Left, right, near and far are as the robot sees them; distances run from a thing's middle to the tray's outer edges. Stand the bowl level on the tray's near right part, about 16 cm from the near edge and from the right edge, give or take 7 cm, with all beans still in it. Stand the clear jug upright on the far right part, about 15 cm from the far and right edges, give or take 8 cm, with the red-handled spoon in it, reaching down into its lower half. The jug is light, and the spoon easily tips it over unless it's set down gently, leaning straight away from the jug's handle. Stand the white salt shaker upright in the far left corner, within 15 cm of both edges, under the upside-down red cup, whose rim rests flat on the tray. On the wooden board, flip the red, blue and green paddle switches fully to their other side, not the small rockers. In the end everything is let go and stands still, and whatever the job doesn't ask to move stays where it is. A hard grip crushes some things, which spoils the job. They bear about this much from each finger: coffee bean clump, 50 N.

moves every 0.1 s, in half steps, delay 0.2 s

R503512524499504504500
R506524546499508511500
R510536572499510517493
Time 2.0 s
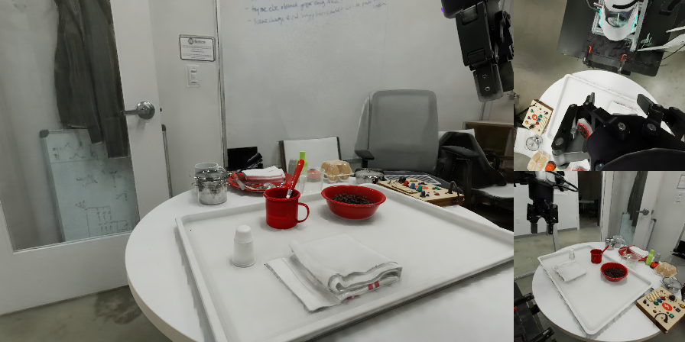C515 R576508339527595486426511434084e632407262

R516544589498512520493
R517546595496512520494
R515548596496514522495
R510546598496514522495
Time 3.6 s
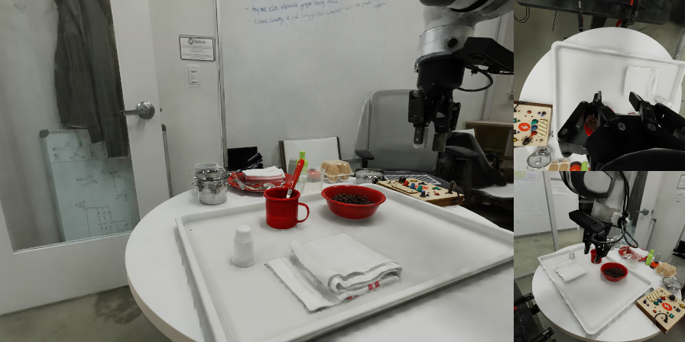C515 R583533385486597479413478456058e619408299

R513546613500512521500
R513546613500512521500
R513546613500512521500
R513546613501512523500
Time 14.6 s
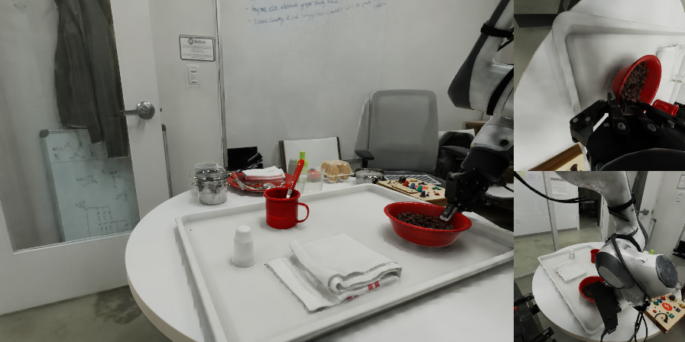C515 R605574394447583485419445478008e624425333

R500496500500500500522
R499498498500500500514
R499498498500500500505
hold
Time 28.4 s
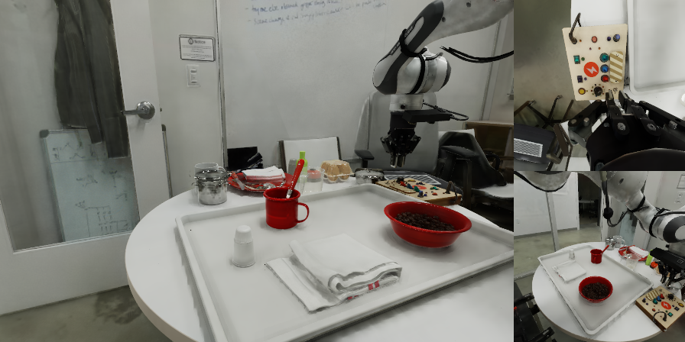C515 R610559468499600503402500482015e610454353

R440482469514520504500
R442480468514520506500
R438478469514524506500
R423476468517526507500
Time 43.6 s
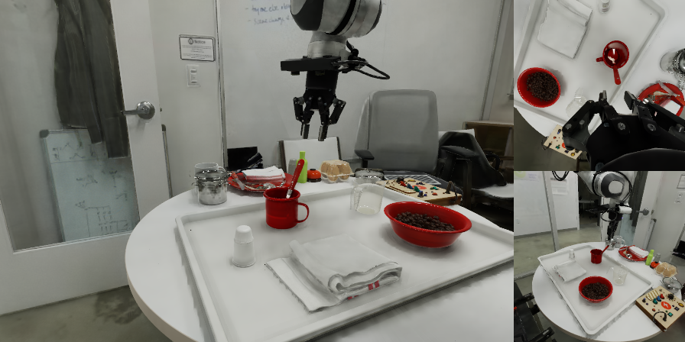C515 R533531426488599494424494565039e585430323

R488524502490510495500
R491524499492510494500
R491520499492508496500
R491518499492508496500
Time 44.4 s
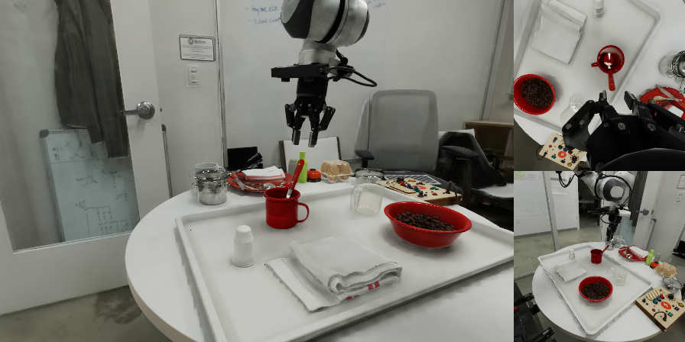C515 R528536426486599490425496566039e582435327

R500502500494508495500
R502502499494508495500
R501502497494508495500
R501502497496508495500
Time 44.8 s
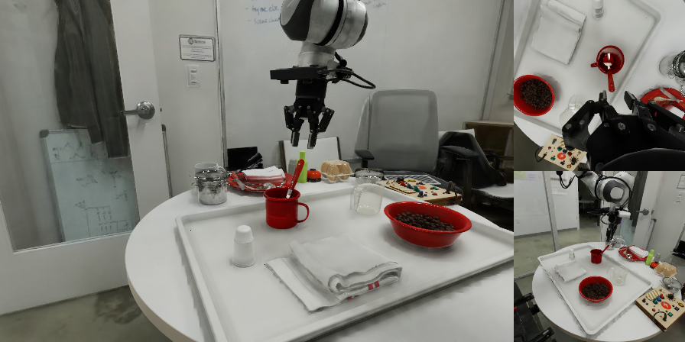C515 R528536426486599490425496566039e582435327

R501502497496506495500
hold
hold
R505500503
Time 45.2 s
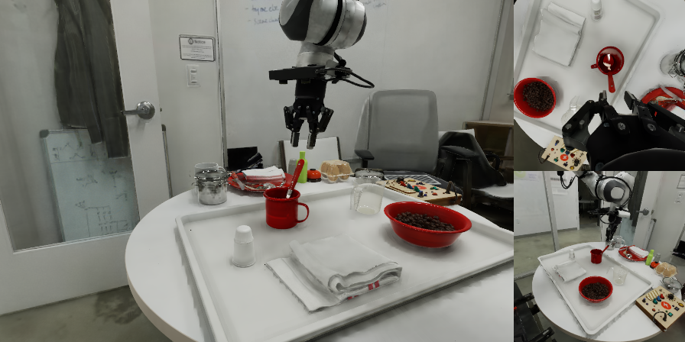C515 R528537426487598488427498569039e582436328

R505500503
R505498503
R504498501
hold
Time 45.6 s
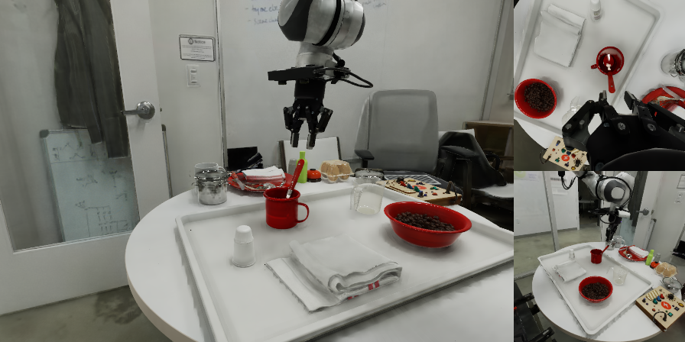C515 R528537426487598488428499569039e581437328

hold
hold
hold
hold
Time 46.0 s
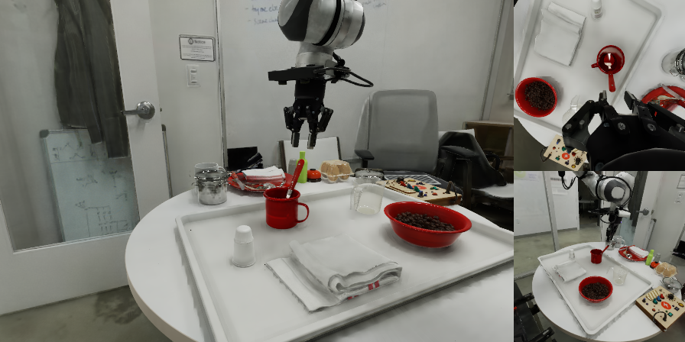C515 R528537426488599488427500569039e581437328

R496526495
R491554492
R488578489
R485594492503504501500
R487572498503504503500
R490544501504504505500
R493518504504504505500
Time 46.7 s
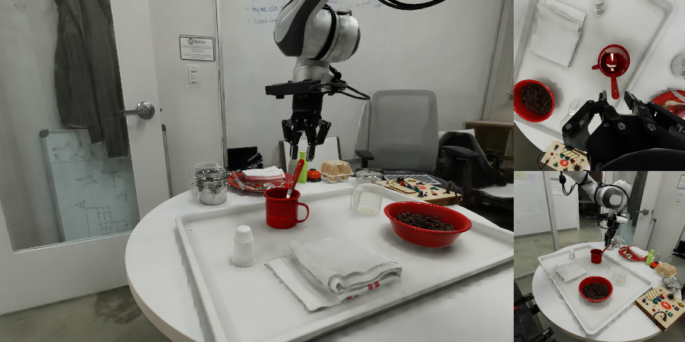C515 R527546424491599487427502568039e579440330

R493502504504504507500
R491498505504504507500
R491500505504504507500
R494500502502502506500
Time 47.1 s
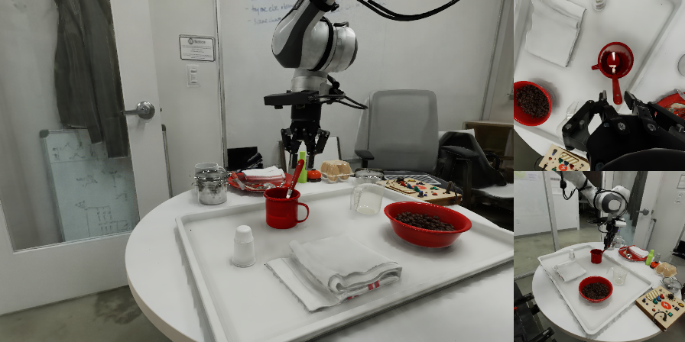C515 R527550424491599487427503569039e578442330

hold
R501502496501500504460
R501500496501500502460
R502498493499498503463
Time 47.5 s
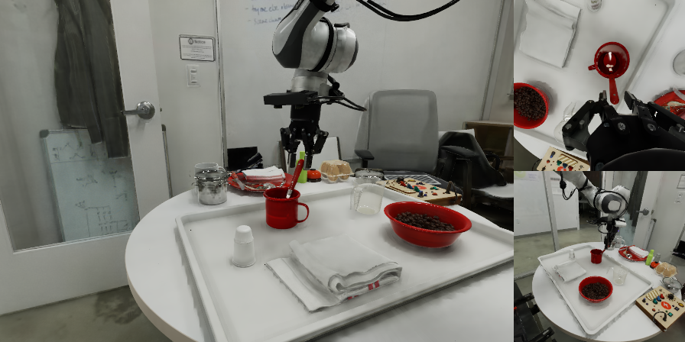C515 R526550425489599488429500570038e578442330

R500496494498498501473
R501494496500498500482
R501496496500498500483
R505476496500498500483
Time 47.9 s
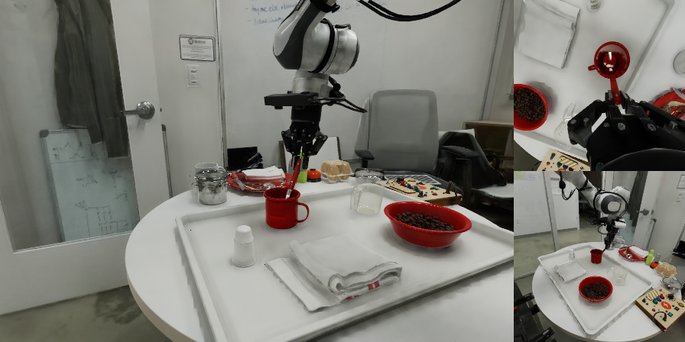C515 R526551425488599489429500570017e578441330

R512458498500498500483
R515428502
R520406502
R525390500
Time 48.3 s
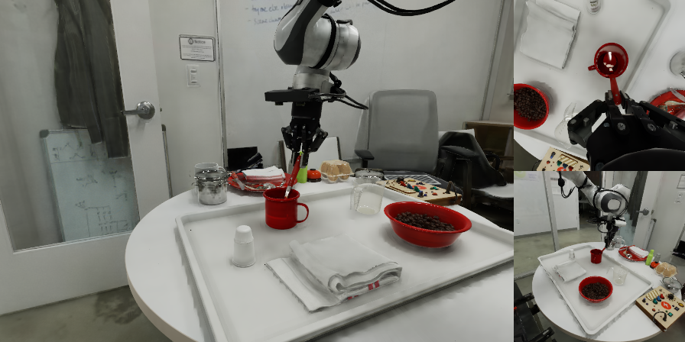C515 R526547425487599489429498570017e579439329

R530384503496498495490
R529392506498500492490
R526400509497500490490
R521436508497502490490
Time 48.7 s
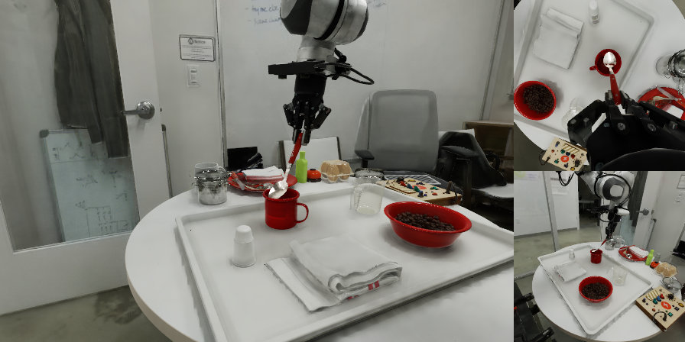C515 R527532425484598489428496569017e583434327

R517468507498504488490
R515494508498504488490
R513504508498504488490
R513506508498504488490
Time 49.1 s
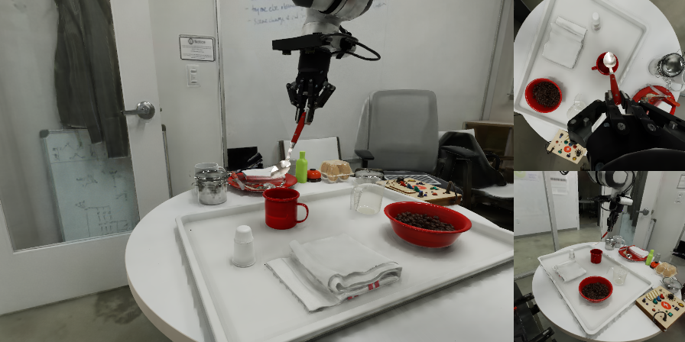C515 R528521425483598489427495568017e586430325

R513506508498504488490
R509504510499504490490
R504504511500502492490
R499504511
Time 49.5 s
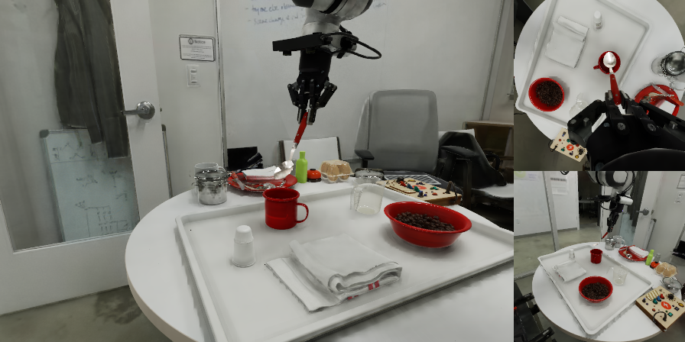C515 R529521425486598488428498569017e586430325

R498504507
R497502503
hold
hold
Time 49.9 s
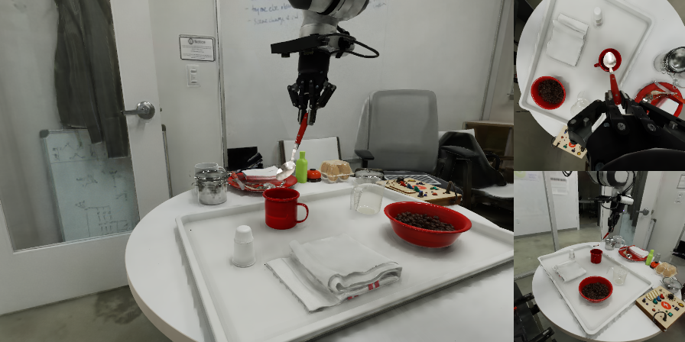C515 R530522426488599488428500570017e585432326

R499496498
hold
hold
hold
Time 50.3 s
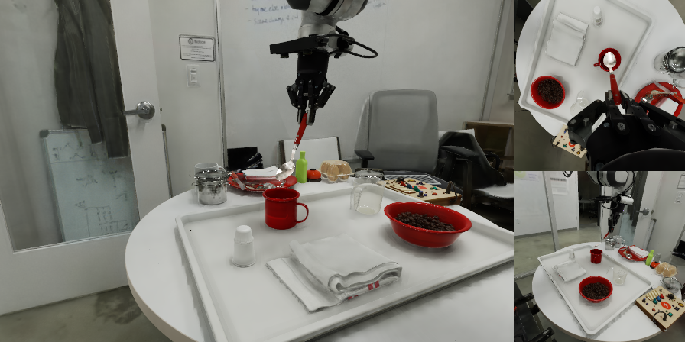C515 R529522427489599488428500570017e585432326

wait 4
R531498505502502499490
R559496513
R555496510
R568494510504500499490
R576492510506498498490
R590490514506498500490
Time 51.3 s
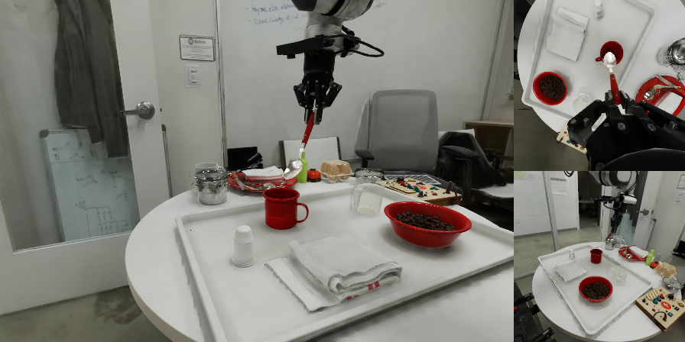C515 R535521429491599489430501571017e586432327

R574492510507498502490
R578492513507498502490
R580494515509496501490
R588494519509496501490
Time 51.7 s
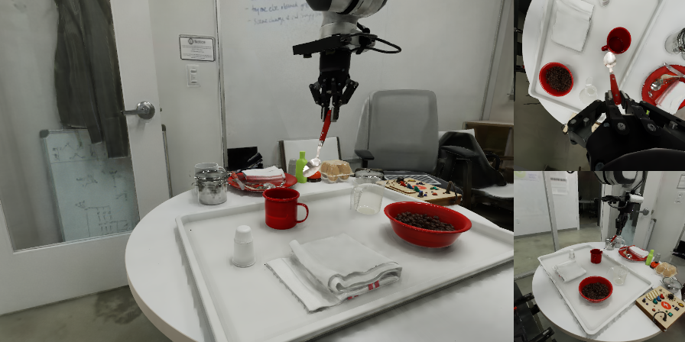C515 R547520432494599491431502573017e589430326

R571496513509496501490
R574496515509496501490
R576494516509496501490
R586494519509496501490
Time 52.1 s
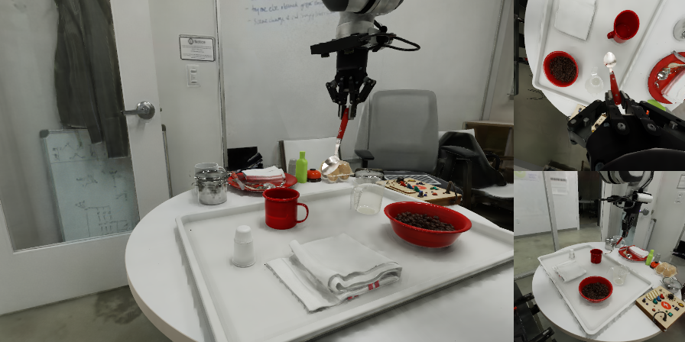C515 R559519435496600493432502573017e592427326

R572496515509496501490
R574496516509496501490
R577496518511496501490
R586496519511496501490
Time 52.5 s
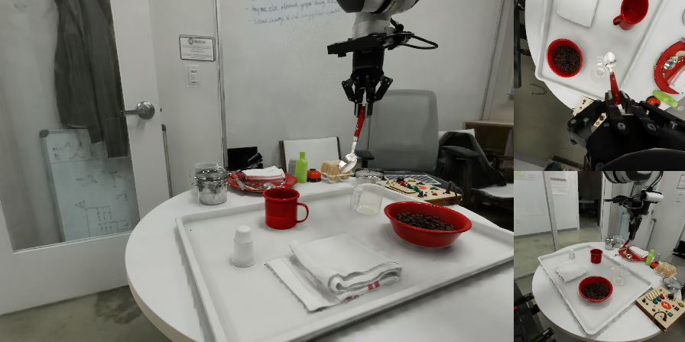C515 R571518438498600495433502574017e595426326

R570496516509496501490
R554526510509496501490
R540554508509496501490
R526564504507494502490
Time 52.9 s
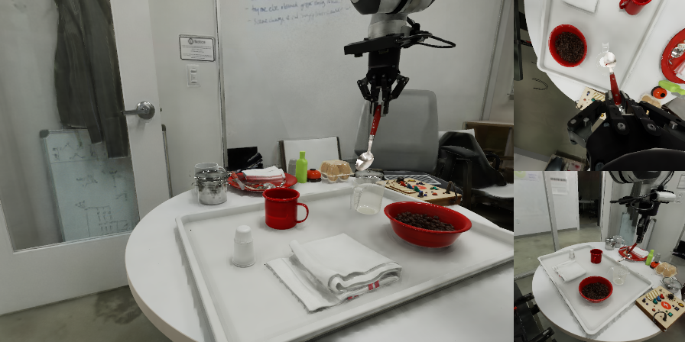C515 R583518441500600498434502575017e598425326

R513580500505494503490
R501586502505494503490
R492576502506494505490
R488572502506494505490
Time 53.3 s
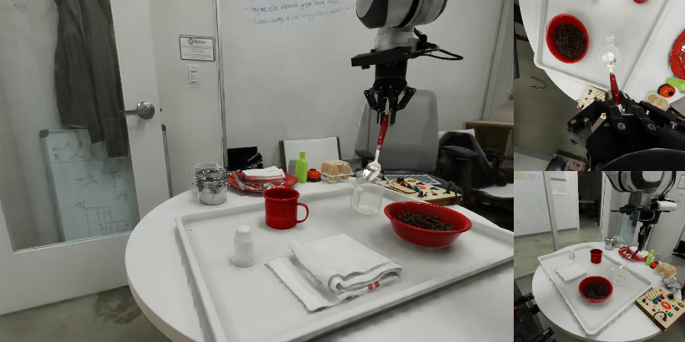C515 R587526441501600499434502575017e598425327

R488564502504496507490
R490558501505496509490
R490542503505496509490
R493538504505496509490
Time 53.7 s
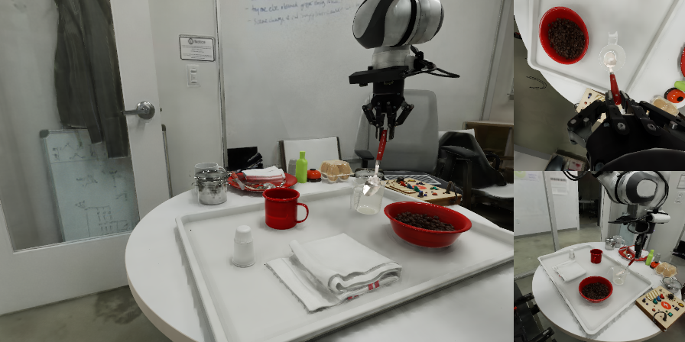C515 R587535440503600499434503575017e596427329

R491534505505496509490
R491532505505496509490
R491532505505496509490
R491532505505496509490
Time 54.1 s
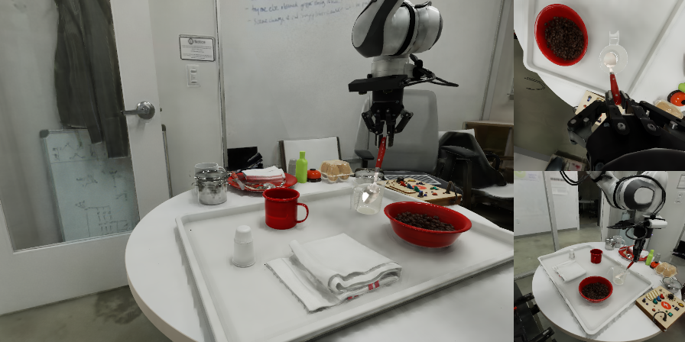C515 R586540439503600499434503575017e595429330

R491532505505496509490
R491528505505496509490
R494522506505496509490
R494518506505496509490
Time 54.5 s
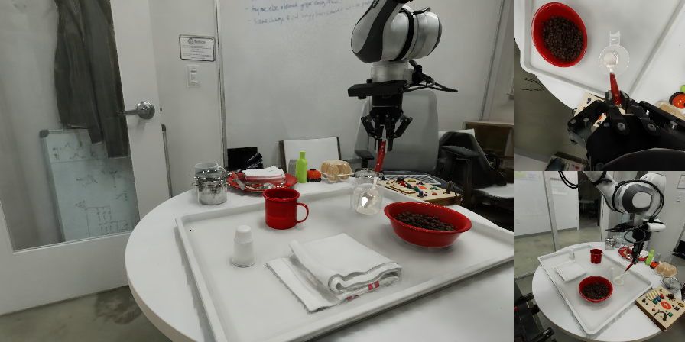C515 R586543439503600499434503575017e595429330

R494514508505496509490
R494514508505496509490
R494514508505496509490
R494514508504496507490
R495512506504498505490
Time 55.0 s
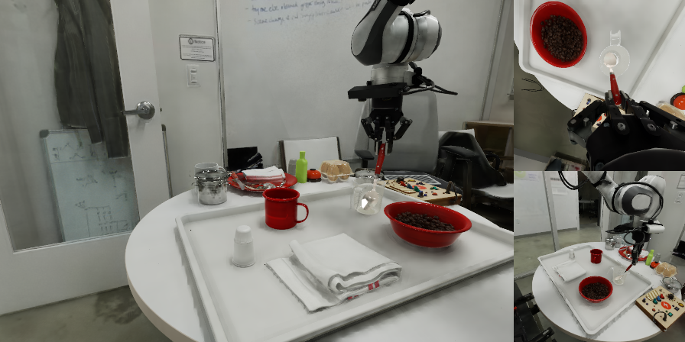C515 R586544439502600499433502575017e595430330

R497508503
R496504501503500501523
R497502499501500502523
R497500499500500500523
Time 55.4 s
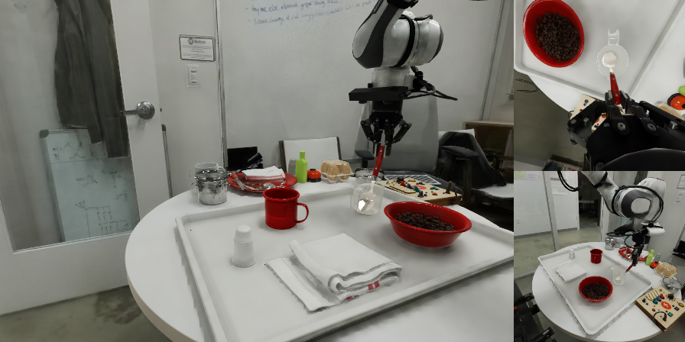C515 R585546440499600501433499574017e596430331

R499498498500500500515
R501498497500500500506
hold
hold
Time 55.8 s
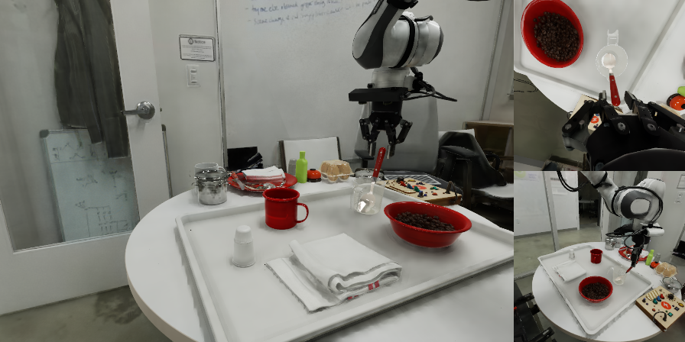C515 R585546440499600501432499574040e596430331

R499468498
R499438498
R477430480500490500500
R456430461497480499500
R445444444496472495500
R434468429494468495504
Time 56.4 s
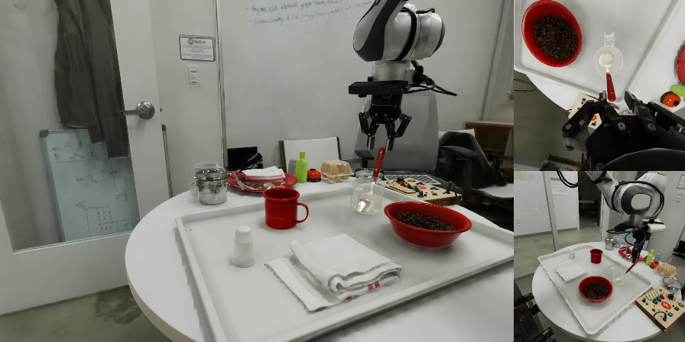C515 R583541440497600503431496572040e597428329

R433490420494466494500
R434502418494464494500
R457502436496472495500
R456502440498472494500
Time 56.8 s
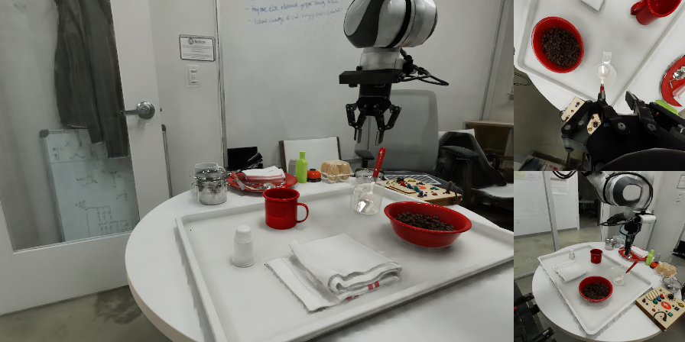C515 R572536433497600502421496561044e596424324

R453502444501470496500
R443504438503468495500
R455502449503474495500
R454502447503472495505
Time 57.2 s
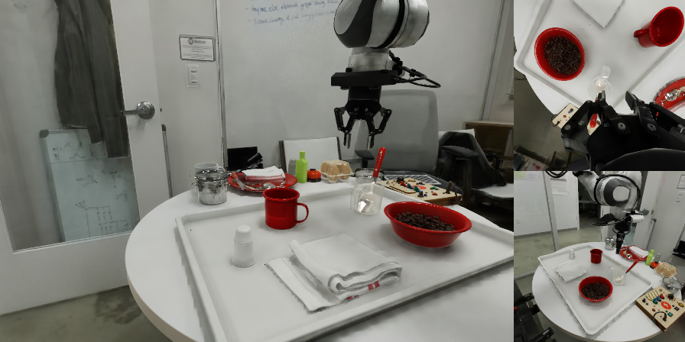C515 R562538425497600500413497548044e595422321

R452502446503470495505
R444504442501466496500
R457502451501474496500
R455504451503474495500
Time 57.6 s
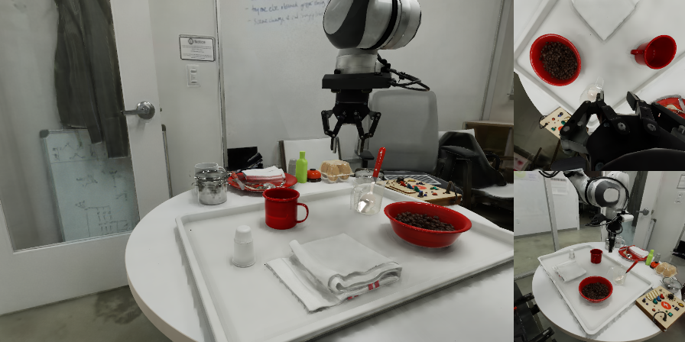C515 R553540417497600500406497535049e594421318

R453504450503470495500
R445506444503466495500
R456502455503474495500
R456504453503472495505
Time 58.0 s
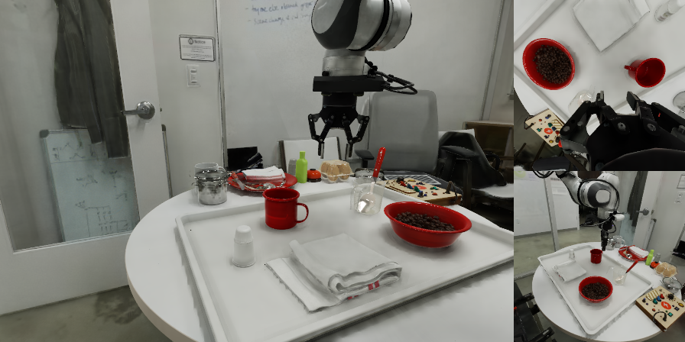C515 R543541410497600499402497521049e593421316

R453504452503470495505
R445506446503466495500
R457504457503474495500
R455504456503474495500
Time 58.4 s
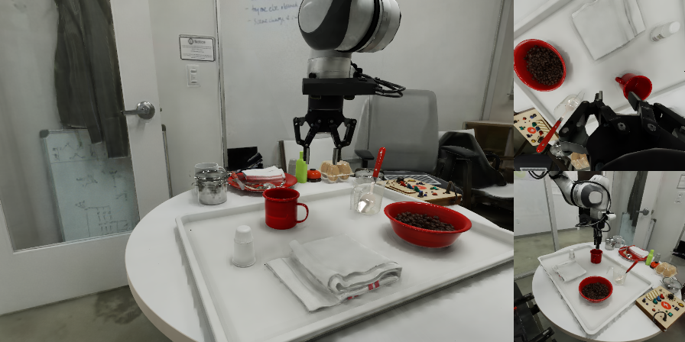C515 R534543403497600499400497507054e591421314

R453506456503470495500
R445510450505466494500
R457510463505474494500
R454512462505474494504
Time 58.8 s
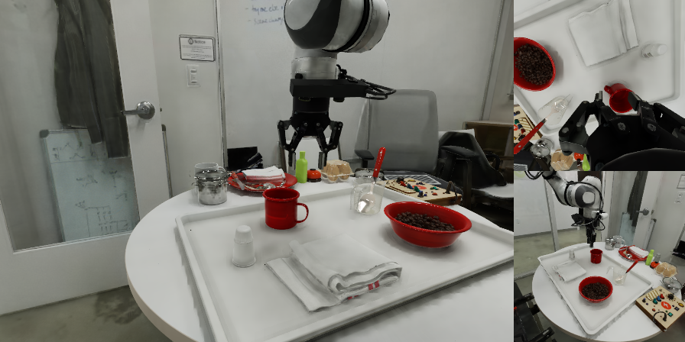C515 R525544395497600498400497492054e589421313

R450516461505470494500
R441520458505466494500
R452520469505474494500
R448520468505474494500
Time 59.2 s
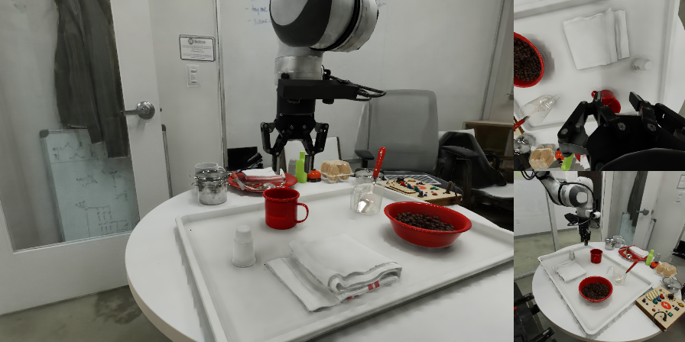C515 R516544387497600498403497478058e587421311

R442520470505470494500
R430520465505466494500
R443518478505474494500
R440526477505474494505
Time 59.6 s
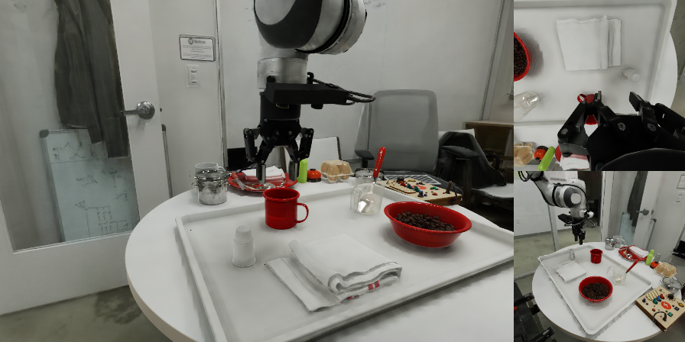C515 R508546379497600498407497464058e585422310

R443530480505474494505
R443534480505474494500
R447532483505476494500
R460526494505482494500
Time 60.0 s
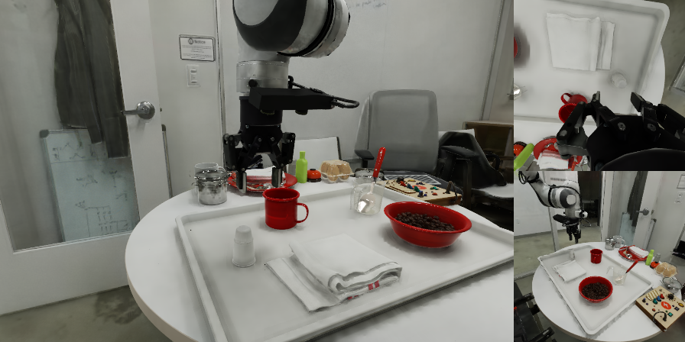C515 R499548373497600498412497452063e581424309

R472530505505488494500
R483534512505492494500
R487536512505494494500
R489534512505494494500
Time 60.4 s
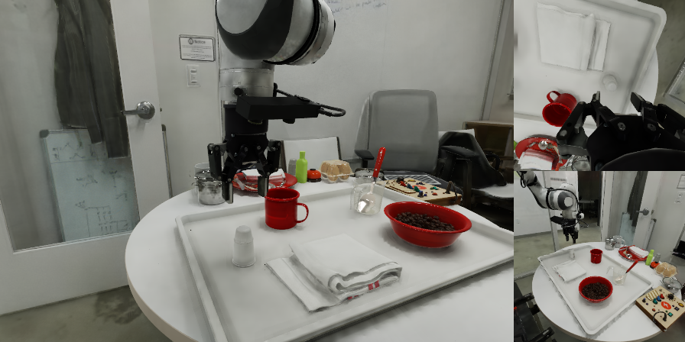C515 R493552369498600498417497444063e578427310

R489532512505494496500
R489530512505496496500
R489528512505496496500
R488528510505496494500
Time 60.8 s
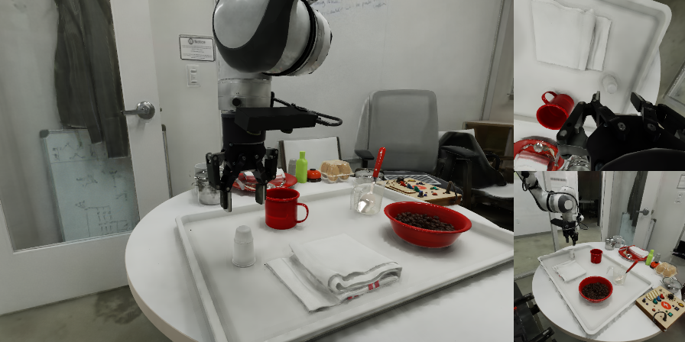C515 R493555368498600498418497443063e576428311

R491522511505496494500
R492516513505496494500
R493512513505498496500
R493510513505498496500
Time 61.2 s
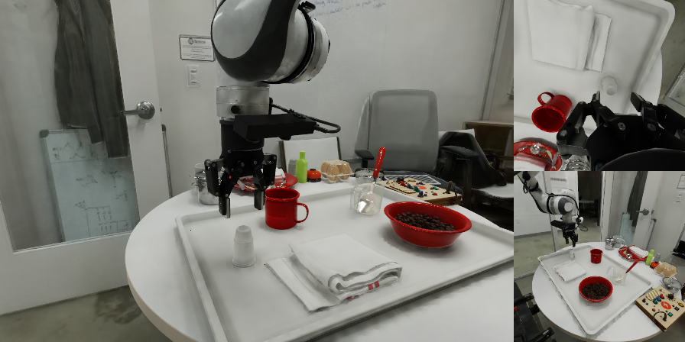C515 R492558368498600498418497442063e575429311

R495510512505498496500
R495510512505498494500
R495510510
R497508509
